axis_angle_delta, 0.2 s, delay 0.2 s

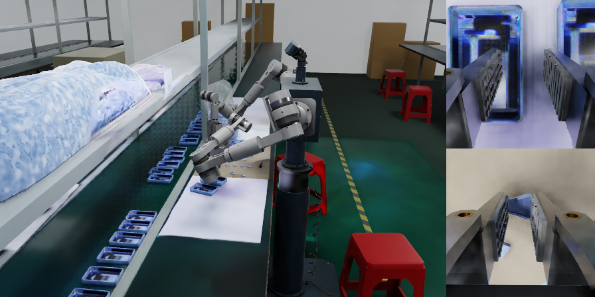R 354 -207 45, 0 0 -100, 64 -77 0, 17. L 342 55 53, 36 -12 -93, -31 -95 0, 32. Camera 36 1767 831, 13 -93 -34, -99 -14 0

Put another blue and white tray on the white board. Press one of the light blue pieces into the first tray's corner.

right gripper: 1.6
left position: 4.3 8.6 0.3; rotation: -0.54 0.82 -0.20 1.9; gripper: 3.3
